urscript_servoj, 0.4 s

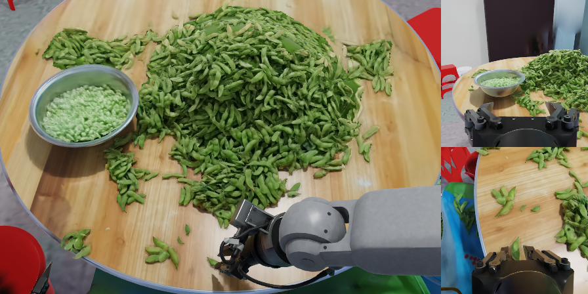R joints 45 53 -98 111 99 -29 7, 450 8 25, 24 44 -87, 88 -47 1, 24. L joints 109 -51 -72 -135 -53 23 13, 418 322 189, 93 -27 -25, -28 -96 -1, 88. Camera 113 39 885, 58 -6 -81, -10 -99 0
servoj([0.7938, 0.9275, -1.7103, 1.9405, 1.7257, -0.5072, 0.1278]) # right
rq_move(184) # right
servoj([1.9105, -0.8936, -1.2630, -2.3590, -0.9196, 0.4094, 0.2298]) # left
rq_move(0) # left

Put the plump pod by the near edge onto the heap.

servoj([0.8124, 0.9399, -1.7384, 1.9391, 1.7376, -0.4891, 0.1248]) # right
rq_move(181) # right
